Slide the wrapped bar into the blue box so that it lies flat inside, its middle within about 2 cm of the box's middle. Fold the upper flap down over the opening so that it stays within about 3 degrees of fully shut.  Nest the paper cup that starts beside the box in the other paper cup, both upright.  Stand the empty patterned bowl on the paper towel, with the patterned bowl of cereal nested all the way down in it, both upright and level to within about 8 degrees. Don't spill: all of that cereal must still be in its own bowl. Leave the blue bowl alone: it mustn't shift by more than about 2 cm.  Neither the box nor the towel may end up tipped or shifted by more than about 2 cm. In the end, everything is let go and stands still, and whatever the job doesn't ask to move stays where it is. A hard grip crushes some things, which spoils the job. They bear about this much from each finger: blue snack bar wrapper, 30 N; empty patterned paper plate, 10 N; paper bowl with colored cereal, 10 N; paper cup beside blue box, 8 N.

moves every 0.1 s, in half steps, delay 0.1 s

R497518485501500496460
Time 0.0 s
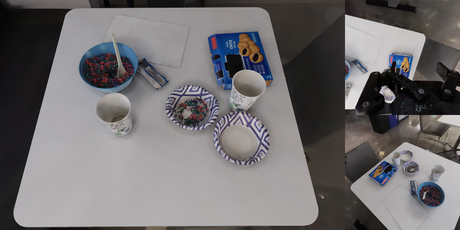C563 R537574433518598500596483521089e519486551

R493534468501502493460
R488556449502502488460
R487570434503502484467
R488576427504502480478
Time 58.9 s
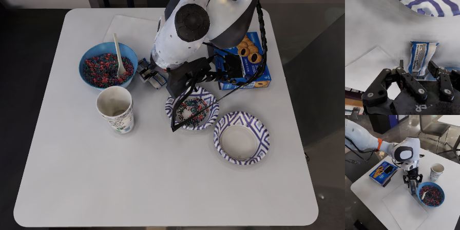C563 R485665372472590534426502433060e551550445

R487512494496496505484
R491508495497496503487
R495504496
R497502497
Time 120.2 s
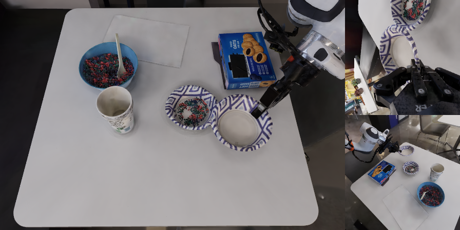C563 R553646322443568455554573542010e569545454

R498502496
R493498512500502500500
R487494528498504499500
R478488552500506497500
R471478575498510496500
R464470593497512497500
R461464603497514497500
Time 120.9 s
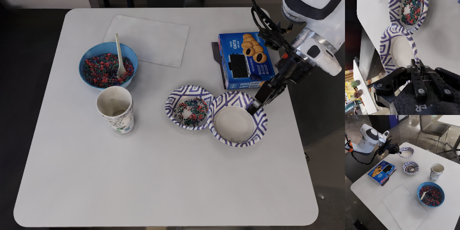C563 R551647327443569456555572542010e569542455

R454466611497516497500
R450470612498518496500
R456474591498516496500
R451478587498516496500
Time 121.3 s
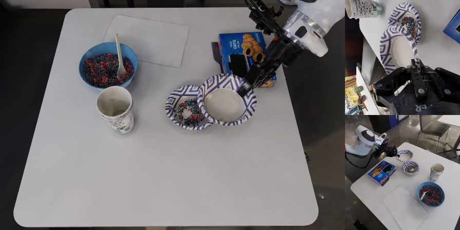C563 R545645339441569459558572538010e572532461

R447480586497518497500
R449480577496518499500
R446480580496518499500
R446480583496520499500
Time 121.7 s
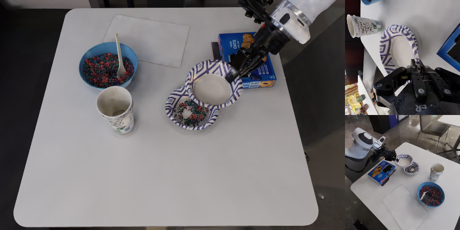C563 R538645350439570463561572534010e573526465

R451480574496518499500
R447478576496518499500
R446478577496518499500
R449478570496518499500
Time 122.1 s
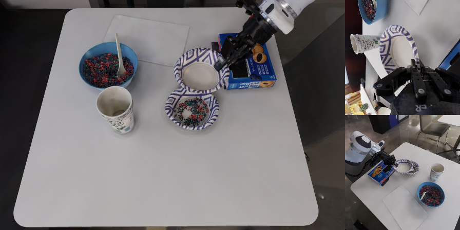C563 R531646361436570468563572530010e574523468

R447480573496518499500
R444480573496520499500
R449480564496518499500
R446482567494518498500
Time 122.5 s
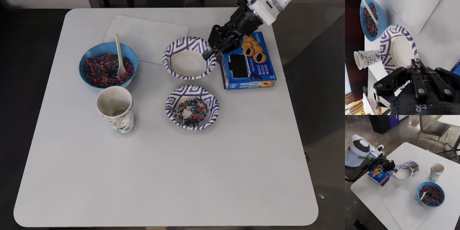C563 R523647372433570474565572525010e574519471

R444486568494518498500
R455484551493514499500
R451486553493514499500
R449488554493516499500
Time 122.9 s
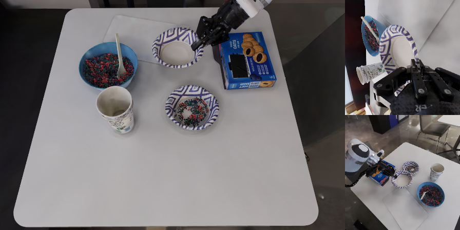C563 R516649382432570478567571521010e574517472

R459486539493514499500
R454490542493514499500
R450492544493514499500
R438498552494516501500
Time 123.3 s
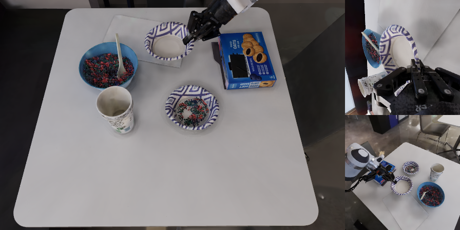C563 R510651390431570482568571517010e574517473

R431502557493518502500
R428506555493518502500
R425510552492518504500
R426512545492516504500
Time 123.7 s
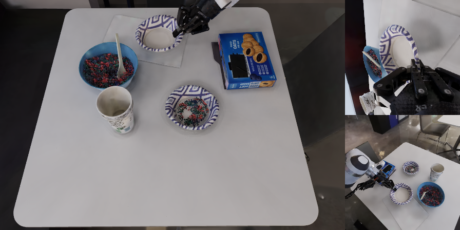C563 R502654401430571488570571513010e574517472

R431510536492514504500
R446502518492510504500
R454496506492508504500
R459494499492508504500
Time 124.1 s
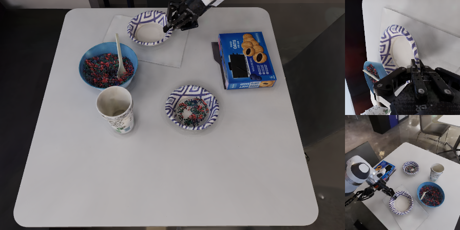C563 R494658410430571492570570509010e575520471

R467500493492508504500
R472504487492506504500
R479506482492504504500
R484504479492504504500
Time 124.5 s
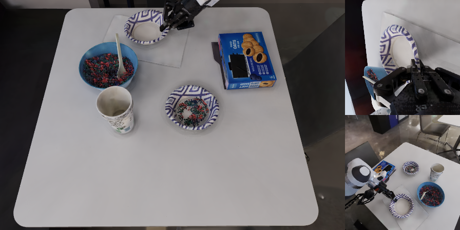C563 R491660412430571493571570508010e575522470

R485506477492504504500
R488506474492504504500
R486506473492504504500
R486506470493504505500
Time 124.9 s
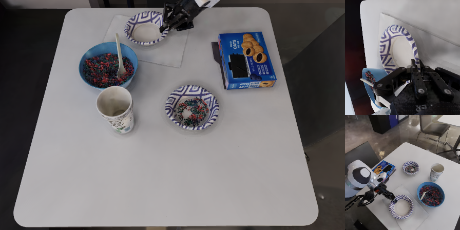C563 R491662413430571493571570508010e576524469

R486506467493504505500
R486502467492504504500
R486498467492504504500
R487494468492504504500
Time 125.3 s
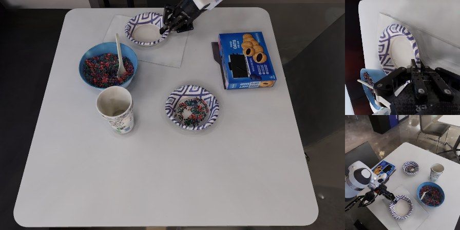C563 R491664413430571493570571508010e577526468

R487492468492504504500
R489492470492504504500
R489492470492504504500
R488492474495504503500
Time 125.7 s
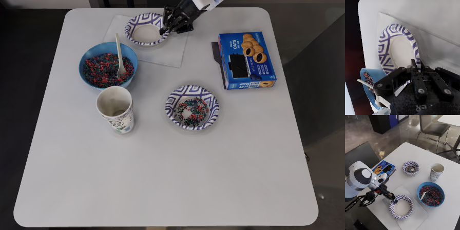C563 R491664412430571492570571507010e577527468

R487492481495504503500
R489494491
R494494498
R499496502
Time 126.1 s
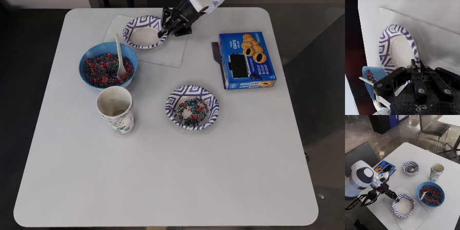C563 R490664409429570491570571504010e576528467

R500496503
R502496504
R502496504
R503496503
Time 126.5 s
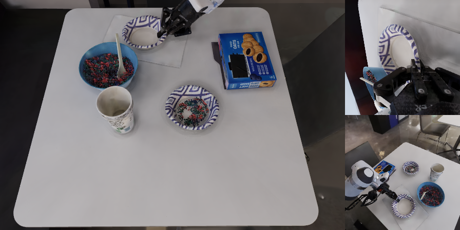C563 R489664409429570491570572503010e577528467

R503496503
R503498503
hold
hold
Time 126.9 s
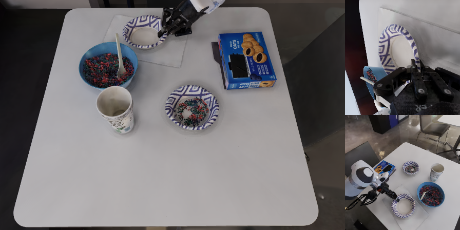C563 R490663409428569491569572503010e577528467

R497498503
R497498503
R499500504
hold
hold
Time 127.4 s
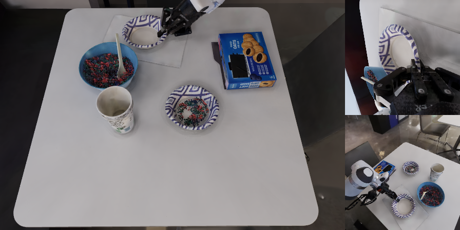C563 R489663409428569491569572503010e577528467

hold
hold
hold
hold
R500498500501498498507
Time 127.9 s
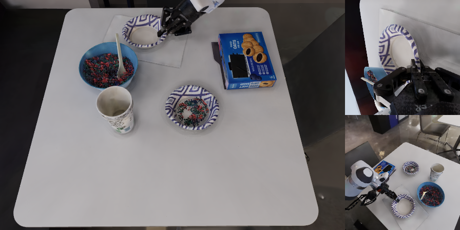C563 R489663409428569492569572503010e577528467

R498496499501498498507
R506490499501498496505
R510486501
R520478501501500493500
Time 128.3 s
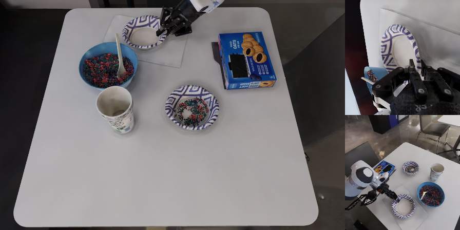C563 R489663409428569491569572504018e577527467

R530472504501500490500
R539462506502500486507
R544452510503500481507
R547440513505500475505
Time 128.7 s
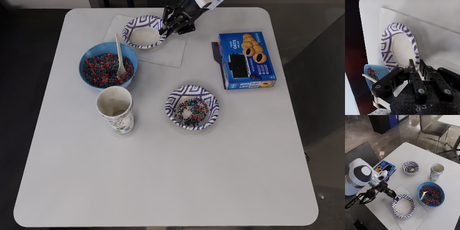C563 R492660409430571490571570504022e576523469

R550430515505502473500
R550422505505500478500
R551418495504500483500
R553428468508488494500
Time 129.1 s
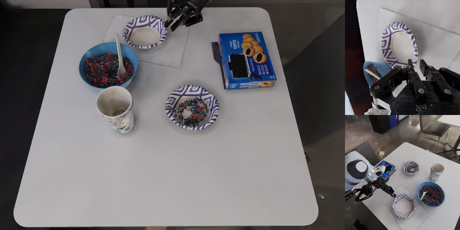C563 R498652408437577491577564505024e569511474

R551440446510474501500
R538458446509474505500
R528470427509466511500
R522478414511458515500
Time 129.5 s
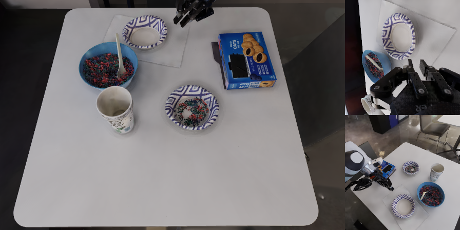C563 R505645403440579489577562515024e564504479

R522482399511452517500
R521486390512448520500
R518492385513446522500
R518496382513446522500
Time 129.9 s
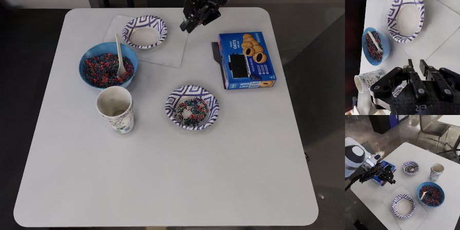C563 R510642393439576480568564535024e565505478

R519500380513444522500
R520500379512444520500
R522504380513442519500
R522506380513442519500
